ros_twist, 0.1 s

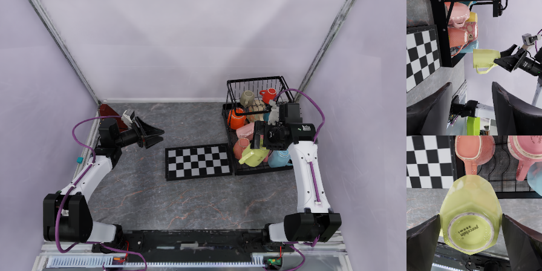R 319 -268 247, 48 23 -85, 5 -97 -23, 75. L 370 133 248, 53 -82 -21, 0 -24 97, 48. Camera -94 -40 981, 53 0 -85, 0 -100 0

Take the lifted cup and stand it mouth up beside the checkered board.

right_twist: {linear: {x: 0.001, y: 0.065, z: 0.037}, angular: {x: 0.57, y: 0.01, z: -0.06}}
right_gripper: {position: 0.054}
left_twist: {linear: {x: -0.058, y: -0.114, z: -0.014}, angular: {x: -0.55, y: 0.09, z: -0.05}}
left_gripper: {position: 0.048}
